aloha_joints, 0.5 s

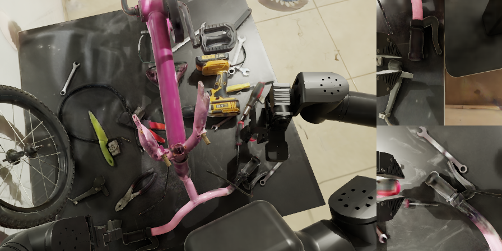R joints -41 -81 51 -133 9 -11 87, 288 -246 69, -4 4 -100, 46 89 2, 31. L joints 10 149 -8 -149 -26 -20 -15, 205 258 80, 3 -15 -99, 19 97 -14, 23. Camera 150 44 971, 28 -13 -95, -42 -91 0
[0.172, 2.599, -0.148, -2.597, -0.459, -0.344, -0.256, 0.21, -0.709, -1.418, 0.894, -2.328, 0.163, -0.187, 1.522, 0.29]

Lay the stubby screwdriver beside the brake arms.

[0.300, 2.729, 0.033, -2.077, 0.243, -0.798, -0.241, 0.22, -0.913, -1.351, 0.716, -2.467, 0.175, -0.389, 1.521, 0.00]
